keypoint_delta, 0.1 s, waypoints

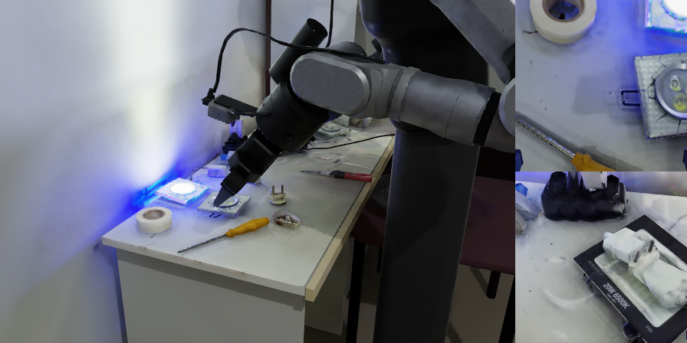R 133 345 1164, -79 59 19, 24 1 97, 103. L -46 348 773, -55 75 38, 42 -14 90, 95. Camera 444, 0 38 92, 100 0 0

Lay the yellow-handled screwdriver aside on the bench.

L487494507508514486528518494
